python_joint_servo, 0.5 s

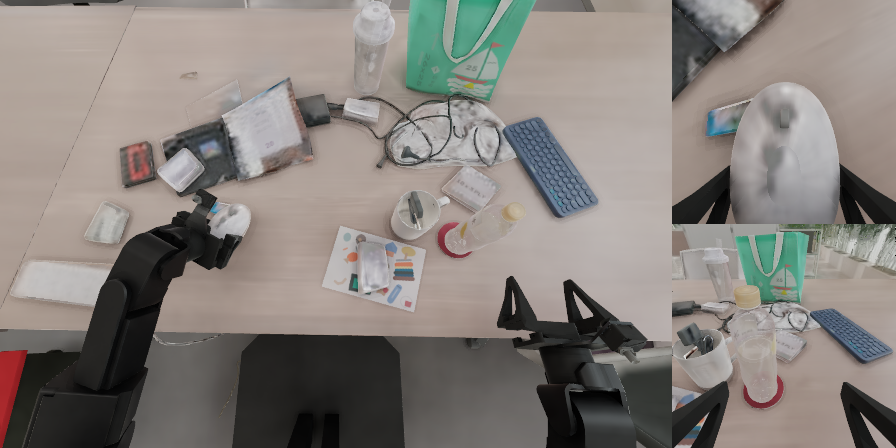R joints 23 19 -26 -118 -29 10 28, 336 -383 191, 97 -4 -26, -5 -100 0, 88. L joints 13 -18 -13 95 22 -12 -72, 449 186 73, 47 -21 -86, -45 -89 -2, 75. Camera 304 -64 625, 29 1 -96, 1 -100 -1
right.servo_j([0.399, 0.331, -0.462, -2.061, -0.508, 0.167, 0.486])
right.gripper.move(0.088)
left.servo_j([0.225, -0.309, -0.235, 1.667, 0.387, -0.210, -1.264])
left.gripper.move(0.075)

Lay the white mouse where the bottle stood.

left.servo_j([0.233, -0.151, -0.379, 1.662, 0.249, -0.077, -1.271])
left.gripper.move(0.068)
